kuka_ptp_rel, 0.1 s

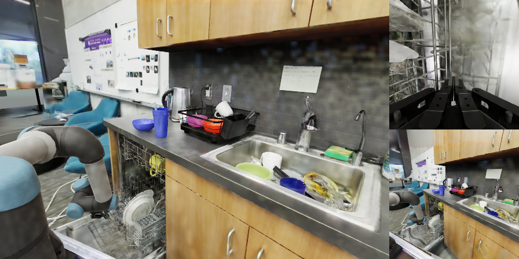R joints -150 6 66 -175 -107 142, 573 401 184, 34 -15 -93, -85 38 -37, 1. Camera -139 -396 1021, 90 32 -28, 35 -94 4

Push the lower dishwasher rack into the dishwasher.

PTP_REL {A1 -0.43, A2 0.10, A3 -0.53, A4 0.30, A5 0.10, A6 -0.43}
GRIP(0.0)
